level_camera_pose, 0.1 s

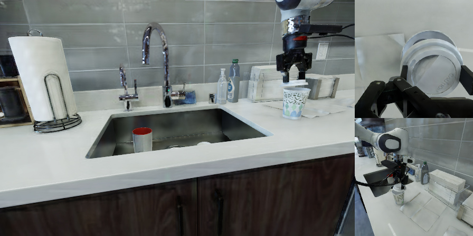R 440 90 661, 5 98 -18, -96 0 -27, 72. Camera 231, -1 32 95, 100 4 0
R610522415505598482404500473072

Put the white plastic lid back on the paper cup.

R611525413504599484404499473060
